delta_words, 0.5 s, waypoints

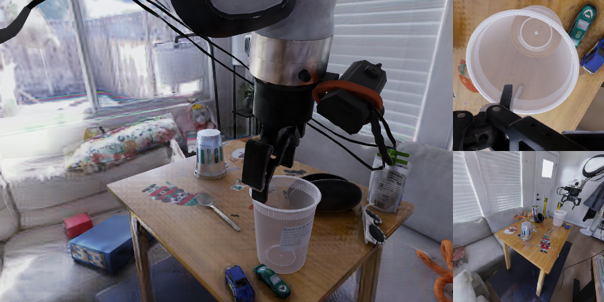R 65 215 394, -3 98 22, -54 17 -83, 89. Camera 392, -1 38 92, 100 3 0

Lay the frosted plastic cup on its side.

R right 8 down 2 near 25 tipaway 2 ccw 1 tipleft 4 close 1
